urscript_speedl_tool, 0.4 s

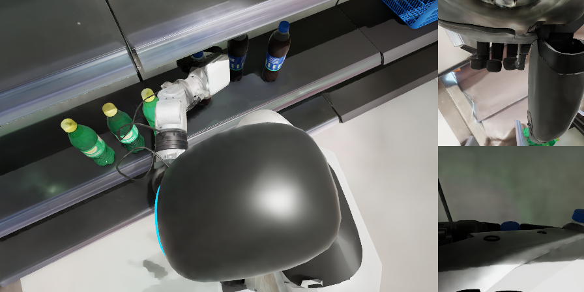R -57 548 506, -31 15 94, 95 0 32, 27, tips -43 81 193, -45 124 200, -40 77 130, -64 82 125, -80 90 121. L -169 628 -193, -91 15 39, -42 -24 -88, 104, tips 6 43 197, 11 170 209, 21 89 128, 40 92 130, 61 100 128. Camera 785, 0 92 39, 100 0 0

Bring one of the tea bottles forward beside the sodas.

speedl(in_tool([-0.001, -0.030, 0.010, 0.70, 0.01, -0.05]), a=5) # right
rq_move(230) # right
set_thumb([0.000, 0.000, 0.000]) # right
set_index([0.000, 0.000, 0.000]) # right
set_middle([0.000, 0.000, 0.000]) # right
set_ring([0.000, 0.000, 0.000]) # right
set_little([0.000, 0.000, 0.000]) # right
speedl(in_tool([0.000, 0.000, 0.000, 0.00, 0.00, 0.00]), a=5) # left
rq_move(0) # left
set_thumb([0.000, 0.000, 0.000]) # left
set_index([0.000, 0.000, 0.000]) # left
set_middle([0.000, 0.000, 0.000]) # left
set_ring([0.000, 0.000, 0.000]) # left
set_little([0.000, 0.000, 0.000]) # left
